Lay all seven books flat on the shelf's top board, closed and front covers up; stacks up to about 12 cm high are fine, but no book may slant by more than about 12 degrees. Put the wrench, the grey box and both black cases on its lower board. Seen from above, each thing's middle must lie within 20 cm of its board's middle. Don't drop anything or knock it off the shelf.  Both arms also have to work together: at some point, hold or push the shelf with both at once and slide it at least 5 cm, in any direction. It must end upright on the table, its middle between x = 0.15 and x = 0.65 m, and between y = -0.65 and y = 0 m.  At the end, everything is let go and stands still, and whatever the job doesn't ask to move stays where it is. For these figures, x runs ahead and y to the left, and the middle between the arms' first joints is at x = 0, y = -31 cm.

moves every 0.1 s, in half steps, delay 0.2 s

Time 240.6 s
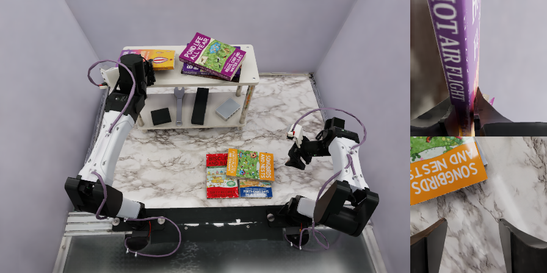C561 R583709344440575529544500590065 L450641402483529594495404529014

hold
L503502499
L503502499
L504502498
L503502499
L503502499
L503502499
L504502498
L503502499
R490522486500484500500 L503504502494502498514
R478544472500468500500 L503504507487502499505
R466562464500456500500 L501504510481502497521
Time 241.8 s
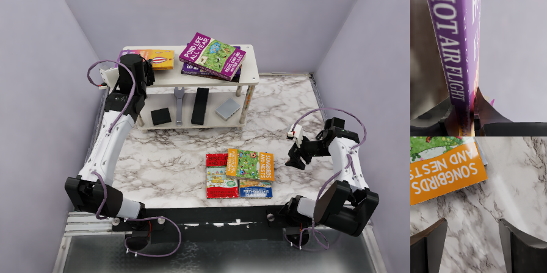C561 R583710344440575529543500590065 L450641402482529594495404529014

R459566464500448500500 L501494513478502493513
R456560477504452500500 L501486506481502493529
R460556489507462500500 L502488497479502492518
R463550498508476498500 L505494477483502494513
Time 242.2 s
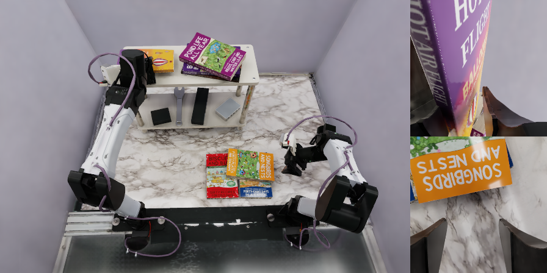C561 R579718338436575516528504596065 L449643405482538591495407537037

R465542506508486498500 L511496460487502494500
R458528514507490500500 L515496443493502496500
R452514517506496499500 L517492428495502497500
R445504519503498499500 L520486406504502500500
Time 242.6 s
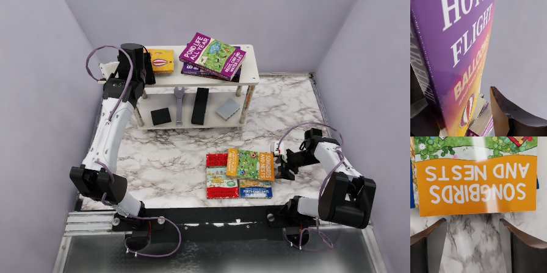C561 R573726336434575508515502599065 L449643404481544588492410543052

R440500516502498501500 L523480394513502501500
R455498511 L518480416513502501500
R455498511 L519482422515506502500
R450498511501502503500 L521488433517512504500
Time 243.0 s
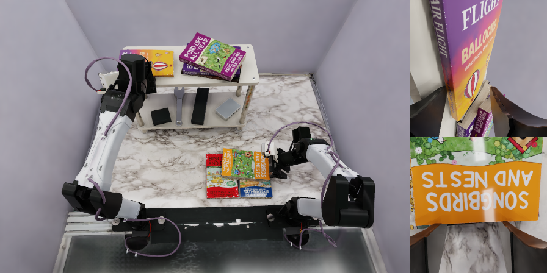C561 R565727337435576507511500599065 L452643392483542589493409542052

R438498512503498502500 L536522435511526505508
R432496514503496502500 L548532436506540506508
R434496515 L556534446504552505511
R433496516502500504500 L566544452501560506506
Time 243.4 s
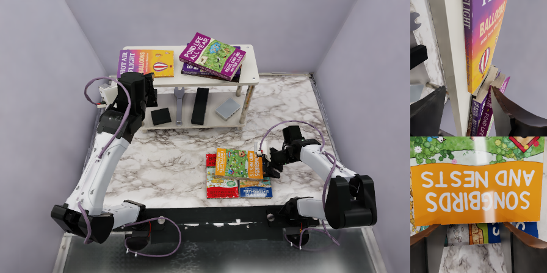C561 R558728338435576505509501600065 L454645382487538592496408538057

R433498519502500504500 L571556455498564506510
R432500521501500503500 L568560456497566508507
R431498523502498504500 L567558455498568506521
R429494526 L568554453501568506517
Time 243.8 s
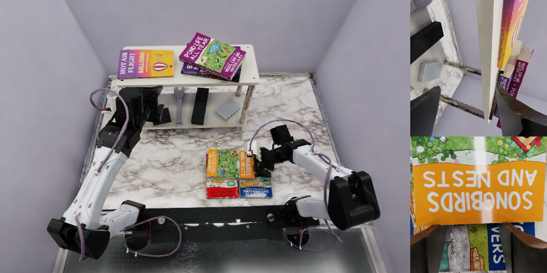C561 R550728338435576503506501600065 L461655375508540591506409540068

R443490526507500504500 L566556452502570504512
R459490524507500504500 L566556449504570505500
R474490522505502503500 L561556449505570503500
R480490520505500503500 L559556448505572503500
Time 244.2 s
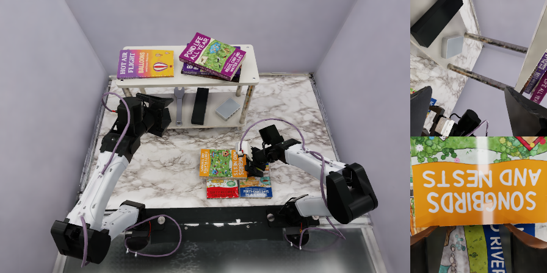C561 R542729339435576502505502600065 L467667369531546584519411542087

R481490519505500503500 L557556448506572502500
R481490519507498504500 L554558449506572502500
R484490518507498504500 L551568450506572499500
R488490516507498504500 L548572447504572498500
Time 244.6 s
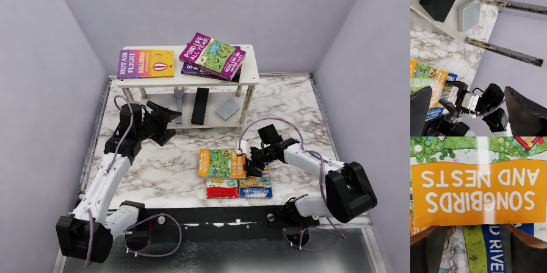C561 R541729339435576502506503600065 L473678363552547571531412536087

R491490513505500503500 L544570445506572494500
R492490512505500503500 L543566444507572493500
R495490508 L541566443508572488500
R497492505 L538568441509572487500
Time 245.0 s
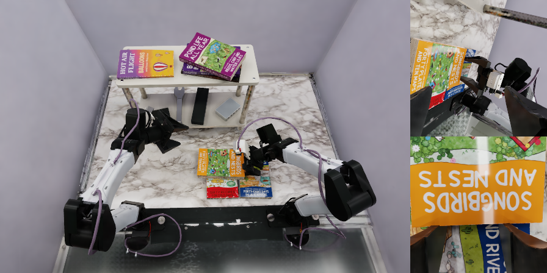C561 R540729340435576502506502600065 L478691357570549552540413529087

R498496503 L533566440508568484500
R498496499 L529556443508562484500
L526542448509554482500
L523530453509546482500
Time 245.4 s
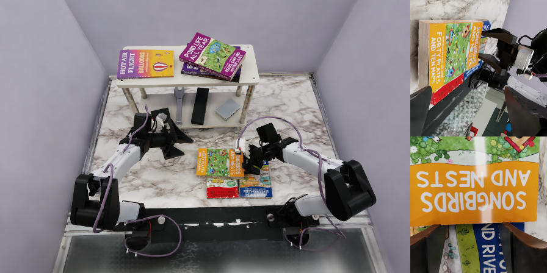C561 R540728341434575503506500600065 L482704351583547530544412518087

L522522455509540482500
L520518458505534484500
L519512462502530485500
L518508464502528485500
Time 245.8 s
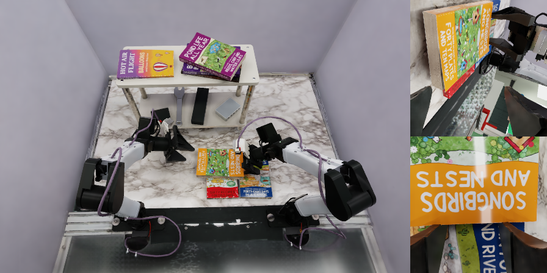C561 R540728341434575503506500600065 L484711348588544517543410509087

L517506466500526486500
L517506466500524486500
L517506466499524487500
L516504467497522486500
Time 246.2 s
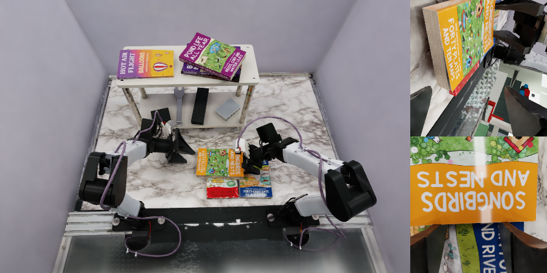C561 R540728341434575504506500600065 L485714346590541512541409504087

L512498470496518488500
L513494473496516488500
L512488474498514489500
L511488476496514488500
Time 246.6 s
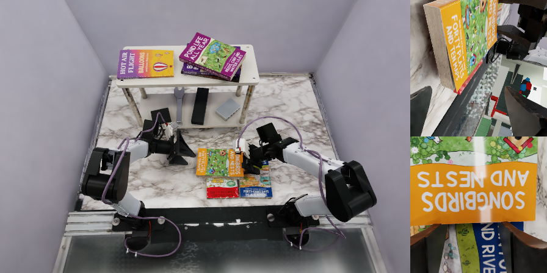C561 R540728341434575504506500600065 L485717345591540508540409502087

L511488476495512490500
L511488476495512490500
L510490478494510491500
L506494483493508493500
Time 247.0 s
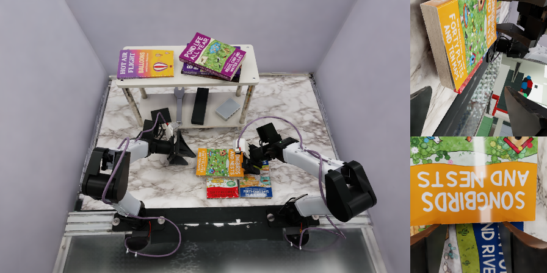C561 R540728341434575504506500600065 L486716344592539506539408500087

L503496488493504496500
L500498493
hold
hold
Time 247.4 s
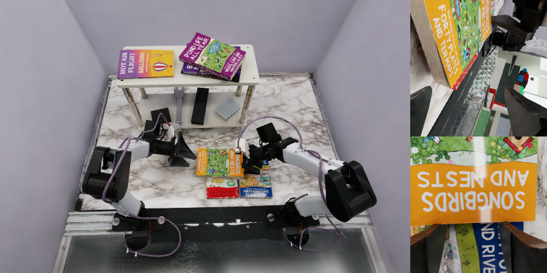C561 R540728341434575504506500600065 L487715342593536502536407501087

hold
hold
hold
L506518502
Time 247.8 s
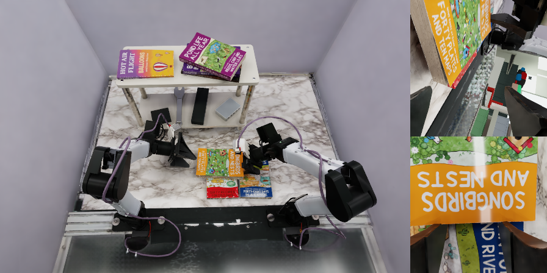C561 R540728341434575504506500600065 L487715341593536501536407502087

L513534499502502501500
L518550497
L521560497502502501500
L527548503
L531536510506498502500
L540518516509496501500
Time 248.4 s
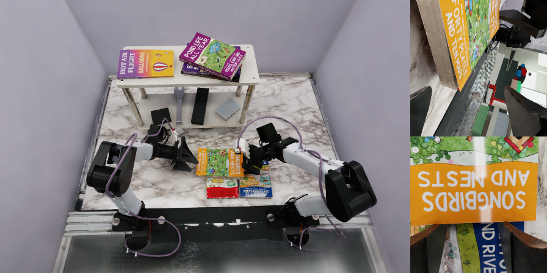C561 R540728341434575504506500600065 L489722339594535497535407503087

L545512519508494503500
R527488498 L546510517505492503500
R553474498 L545508519504490505500
R556472498 L533510519502488504500
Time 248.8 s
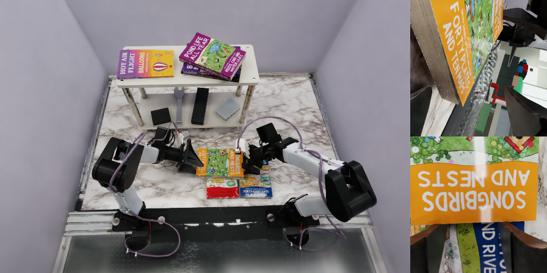C561 R540728341434575503506500600065 L495724337594534495534406500087

R567464500 L532508520502488504500
R570464490500492500500 L535510520502488504500
R562472485498492499500 L530508519504488505500
R567468484498492499500 L523502519505490503460
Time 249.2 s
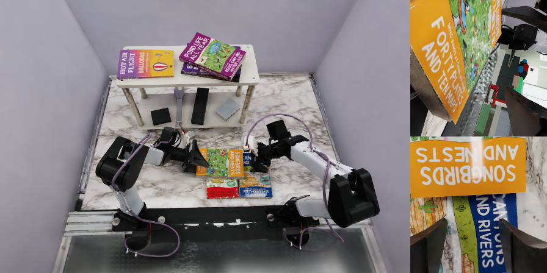C561 R548723342434575506508500600065 L501725337594534495535406500087

R569468477497490501500 L511494524506488502460
R558472480496492502500 L506492525506490502460
R538482481499492502500 L505492522507490500460
R511494479496490502500 L505492522507492500460
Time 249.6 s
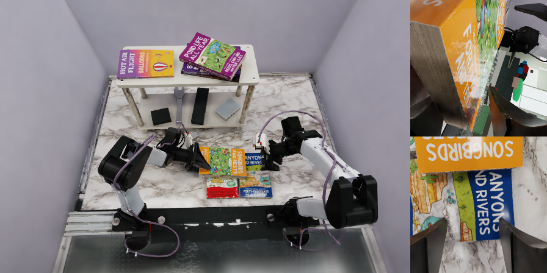C561 R559718342435576506509499600065 L503725337593536495536407502047

R501500479496490502500 L506492520507492500470
R500500488498494503500 L503498521505490503473
R500500493 L503490521505490503473
R499500494 L502480520505490503473
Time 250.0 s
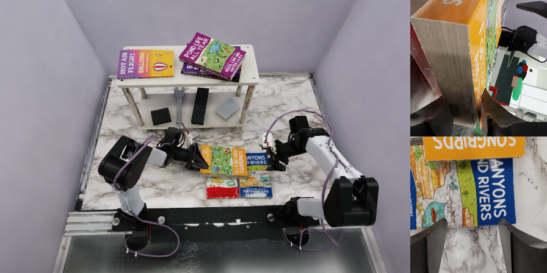C561 R562717341435576504506500600065 L504724337594534495534406501028

R500500496 L500450519504490498490
L498426518502490494490
L496430517499492494475
L495426516497494493478
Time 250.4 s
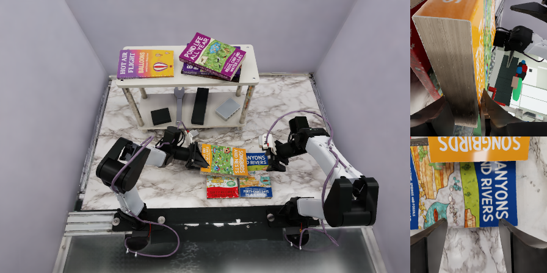C561 R561717340434575503504500600065 L504720337594533496533405500024

L495422516496494491480
L494410517500496486480
L498418518504498486480
L500416519509500482490
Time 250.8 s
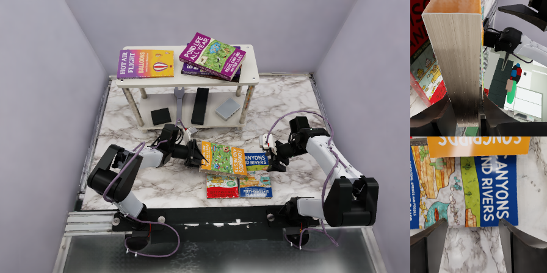C561 R562716340433575503504500600065 L503714337595533498533406505021

L501418517511504483490
L502416515512504481490
L502414515515506481490
L501416513515506481490
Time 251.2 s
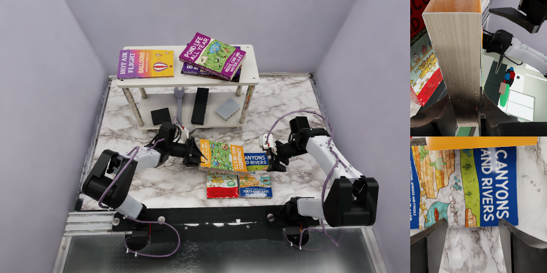C561 R562716340433575503504500600065 L503710338595532500532406509021

L501420510515508481490
L501422510513508480490
L502422508515510481490
L502422508516510479490
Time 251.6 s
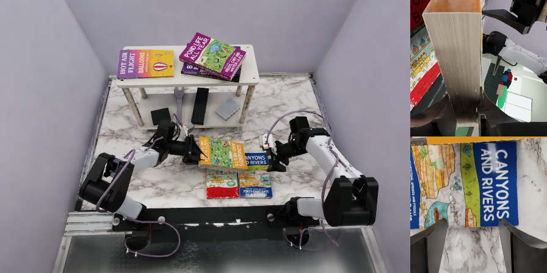C561 R562717340433575503504500600065 L502706339595530502530405510021

L502424508517510480490
L501430506517510480490
L501434506519510481490
L501436506518510483490
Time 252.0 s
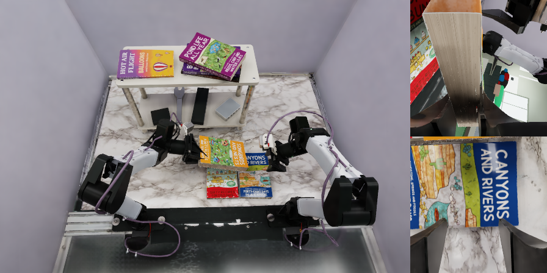C561 R562717340433575503504500600065 L502704339596529502529405512021

L502436508521510482490
L502436508521510482490
L501442506520510484490
L502458501515508488490
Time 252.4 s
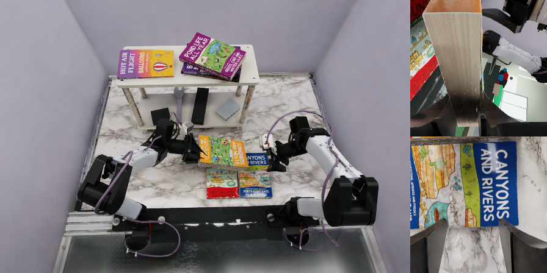C561 R562717340433575503504500600065 L502702339596528501527404511021

L501480498507506493490
hold
L500506500
L501510503
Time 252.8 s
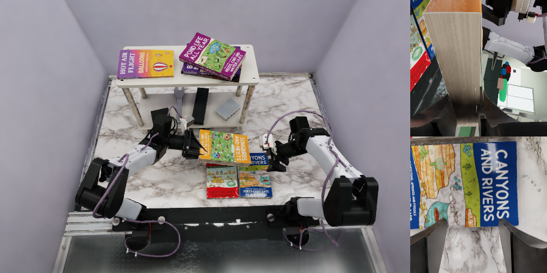C561 R562717340433575503504500600065 L503695340598521499521402502021

L501510503
L501510503
L501510503
L501510503
L501510503
L501510503
L501510503
L501508503
L501508503
L501506503
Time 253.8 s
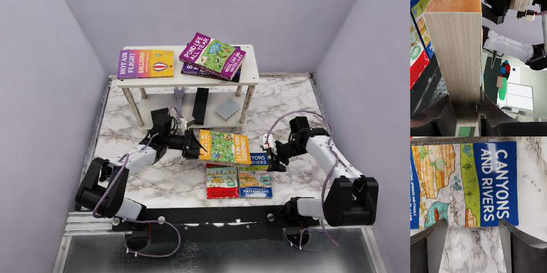C561 R562717340433575503504500600065 L503695339598520499520402503021

L500504500
hold
hold
hold
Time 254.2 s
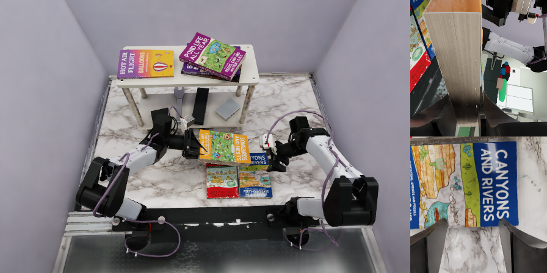C561 R562717340433575503504500600065 L503695340598521500521402503021

hold
R505500496493508500488 L500472496503496499490
R509498494485514502488 L502442494508490498490
R515496491477520502491 L503412492512486496490
R512496489479518503500 L503412492515490495490
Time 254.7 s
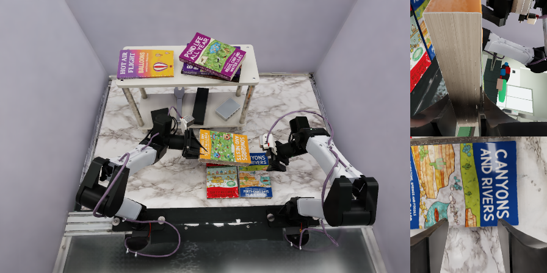C561 R562717340433575503506501600058 L503695340598522501522402504021

R508496484477518507488 L505404492516488494490
R506496480474518507488 L508404491513488494490
R507496478470520510491 L508396488512484493490
R503494481476516508500 L506406490513486494490
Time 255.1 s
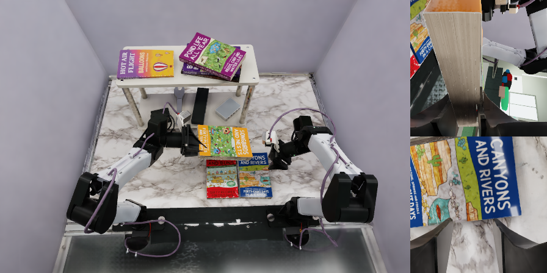C561 R565717340433575504515509598046 L502685339598520508520402500021

R501494479476516508488 L504398490515484491490
R501494479473518509488 L503398492514482492490
R503496481470522510491 L502392489514480490490
R502496482473518509500 L501402491514482492490
